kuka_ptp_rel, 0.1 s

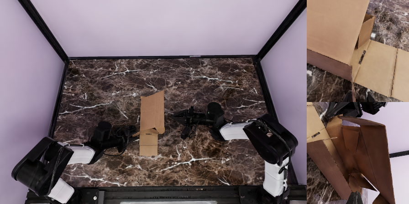R joints 36 125 52 61 -50 -80, 338 -33 92, 13 98 -13, 34 8 94, 2. L joints -28 103 24 38 33 24, 263 154 23, 30 -78 -55, -93 -37 3, 14. Camera 40 58 908, 42 0 -91, -1 -100 -1

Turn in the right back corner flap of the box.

R: GRIP(2.8)
L: PTP_REL {A1 -1.33, A2 -0.34, A3 -0.92, A4 1.43, A5 -2.81, A6 -1.80}
L: GRIP(14.1)
